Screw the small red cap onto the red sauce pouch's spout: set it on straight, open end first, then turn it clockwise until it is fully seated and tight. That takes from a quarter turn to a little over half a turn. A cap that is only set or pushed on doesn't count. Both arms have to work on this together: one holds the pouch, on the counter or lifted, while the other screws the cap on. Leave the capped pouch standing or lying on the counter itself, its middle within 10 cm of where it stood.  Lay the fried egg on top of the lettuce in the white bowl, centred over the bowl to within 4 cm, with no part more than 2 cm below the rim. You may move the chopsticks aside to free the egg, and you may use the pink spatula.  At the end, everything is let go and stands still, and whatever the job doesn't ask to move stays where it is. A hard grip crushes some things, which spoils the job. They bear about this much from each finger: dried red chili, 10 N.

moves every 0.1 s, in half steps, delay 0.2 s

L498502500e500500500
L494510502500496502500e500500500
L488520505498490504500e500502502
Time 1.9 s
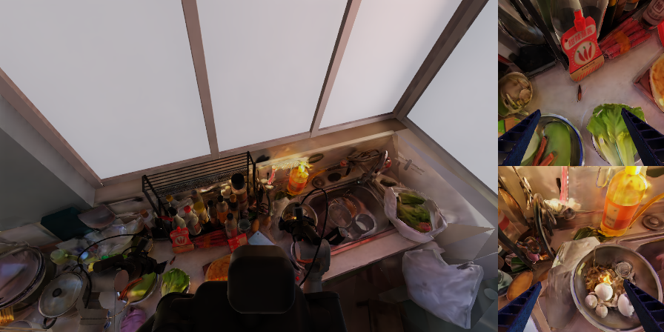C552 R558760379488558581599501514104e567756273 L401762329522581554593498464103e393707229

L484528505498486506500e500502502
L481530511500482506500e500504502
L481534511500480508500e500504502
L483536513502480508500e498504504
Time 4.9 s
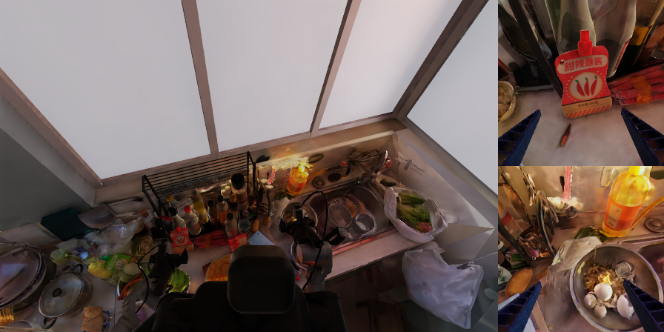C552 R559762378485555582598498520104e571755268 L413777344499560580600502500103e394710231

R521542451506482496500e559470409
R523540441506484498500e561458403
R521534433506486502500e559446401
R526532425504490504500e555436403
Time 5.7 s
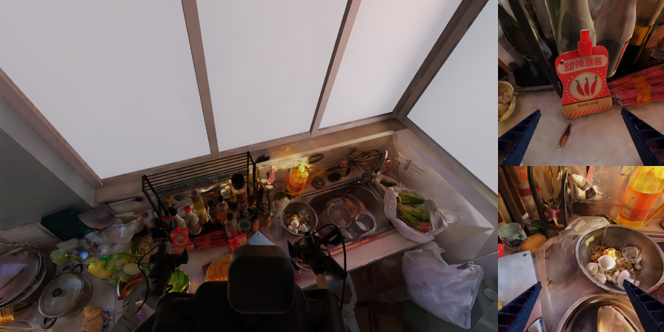C552 R566773356466546582592497539104e594738233 L413777344499560580600502500103e393710231

R541510446498508504500e526428457
R536506458498508502500e522438469
R530504467498506502500e515454479
R519504481e509472488
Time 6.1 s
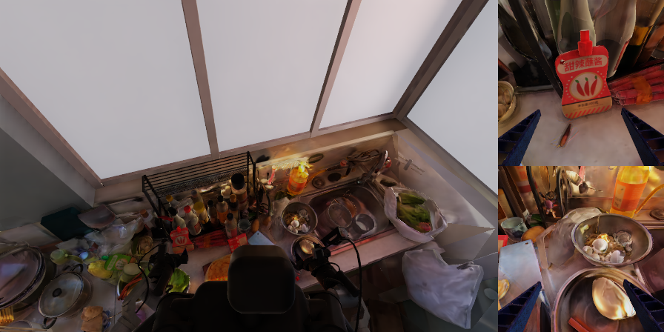C552 R573775344468544584594500535104e600723222 L413777344499560580600502500103e393710231

R510504493e504488496
R504500498
hold
hold
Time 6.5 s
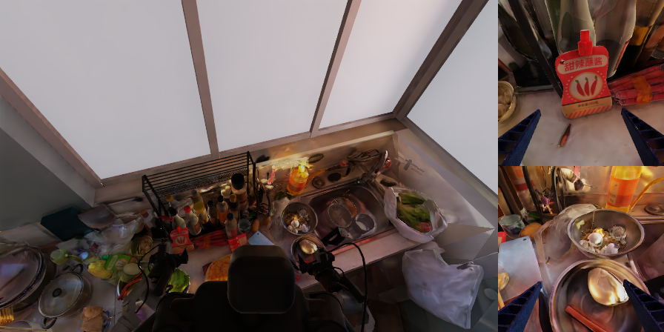C552 R576775341469544584594501534104e602717220 L413777344499560580600502500103e393710231

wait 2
R498504492502500500460
R497508486502500500460
R496520468500498502460
R494524458504494502460
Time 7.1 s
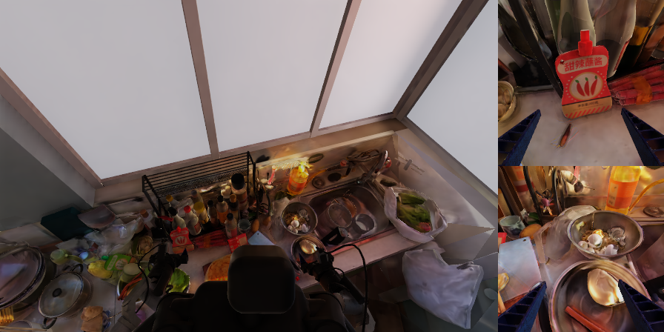C552 R576775340469543585594501534082e604714221 L413777344499560580600502500103e393710231

R493536446502494500472e611388602
R487536439502490502487e570432582
R487536439502488502500
R493532446504492502500
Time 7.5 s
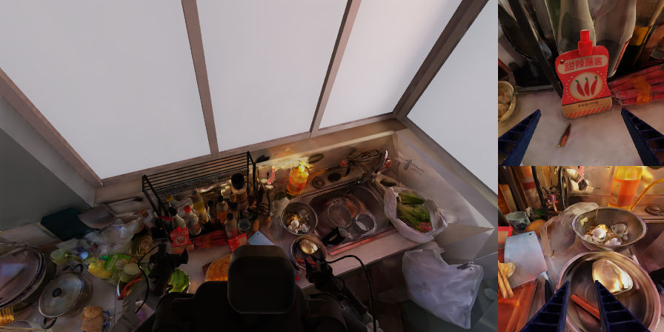C552 R575779333467540586593500536033e618699231 L413777344499560580600502500103e393710231

R493538446504494500500
R493544446502494500500
R496530466
R497528476
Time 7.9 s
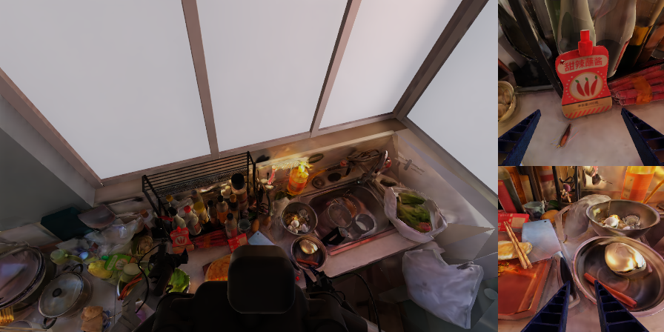C552 R573785322461537585591500542032e621698236 L413777344499560580600502500103e393710231

R495528478502498500500
R495532474
R497526480502498500500
R497520484
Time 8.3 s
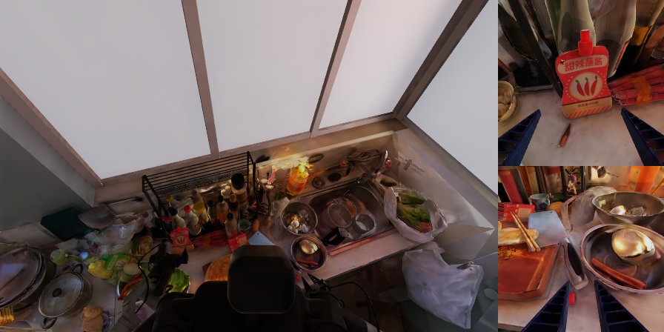C552 R572791316460536584590500543032e620702235 L413777344499560580600502500103e393710231

R499514490
R498512492
R498510494
R498510492
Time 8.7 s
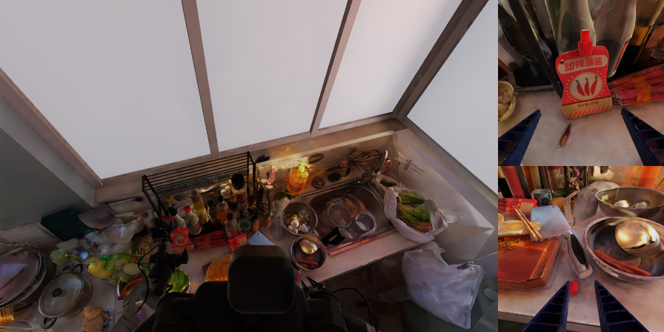C552 R572794313459535584590500544032e619705234 L413777344499560580600502500103e393710231

R498510492502498500500
R496512492
R498512494
R498506496
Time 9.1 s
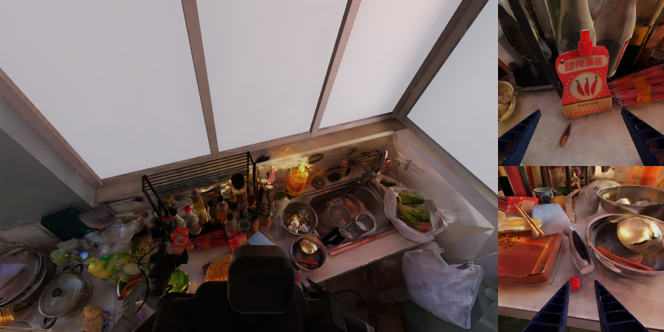C552 R571796312459535584590500544032e618706234 L413777344499560580600502500103e393710231

hold
hold
hold
hold
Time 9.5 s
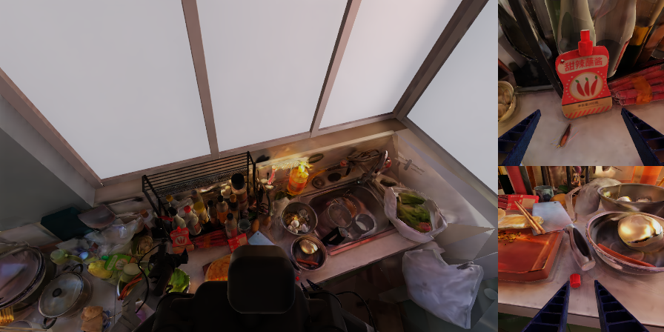C552 R571797311458535584590500544032e618707234 L413777344499560580600502500103e394711230

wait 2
R498502500 L502502502502498500500
R498504500 L502504506504496500500
R498508498 L505510510508492498500
R496512498 L505516514510488499500
R494514498 L507520516512486497500
R494514498 L507518518512486497500
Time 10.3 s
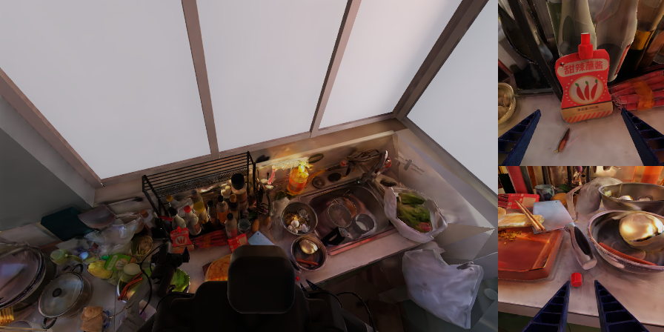C552 R571798311458534584590499545032e617709234 L414778346496556583600502504103e398717229

R496516496 L509518516512486497500
R496516496 L509518518512486499500
R494514500500498502500 L509520518512486499500
R494512502 L507518518510488497500
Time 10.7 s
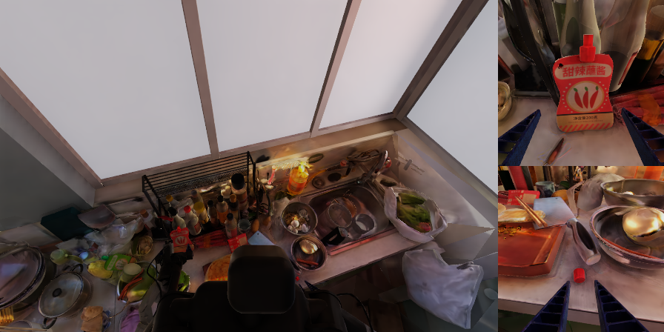C552 R570801310458534584590499545032e616711234 L415781350488548587599501514103e409730227

R496512506 L503516518506492496500
R494512508 L499514520
R493510512 L499512522
R491510514 L497512520
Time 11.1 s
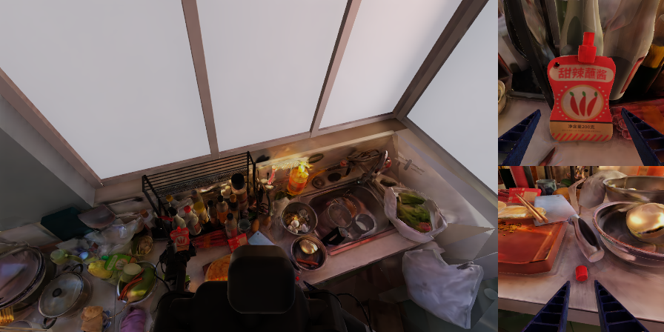C552 R569804311457534584589500545032e615714234 L416784353482543588598498521103e419739228

R493510514 L497512518
R493508514 L497510518
R493508514 L497510518
R493508514 L495510516
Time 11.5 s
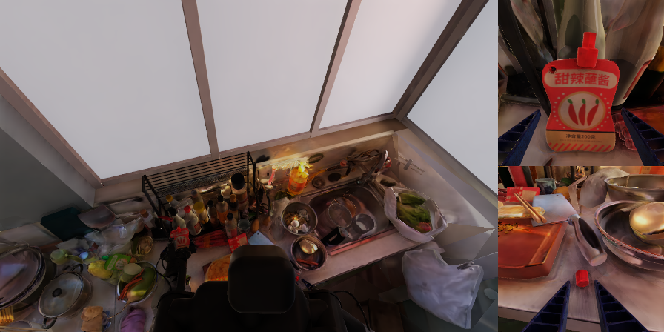C552 R567805314457534584589500546032e614716235 L416786358482543589598498521103e419741232

R495506512 L497508510
R498504506 L500506506
L500504502
hold
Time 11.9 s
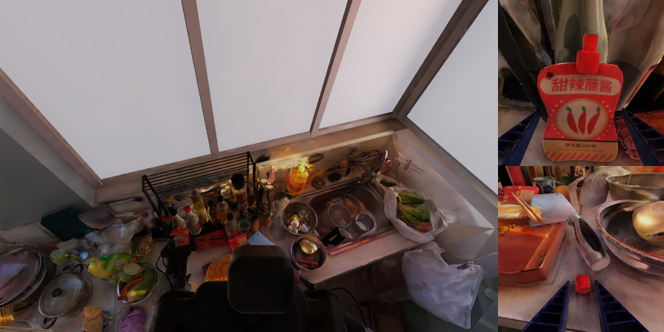C552 R566806316457534584589500546032e614718236 L415788360482543589598498521103e419742234

R502502502500500498468 L500502500500500500460
R502502502500500498468 L500502500500500500460
R502500502500500500481 L500502500500500500470
R500500500498500500484 L500500500500500500478
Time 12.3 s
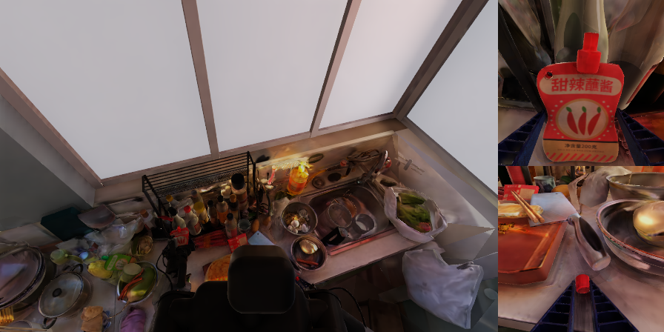C552 R566807316457534584589500546018e614718236 L415788361482543589598498521086e419743235

R500500500500500500484 L500500500500500500479
R500498500500500500484 L500500500500500500480
L500500500500500500481
R500496498 L500498498
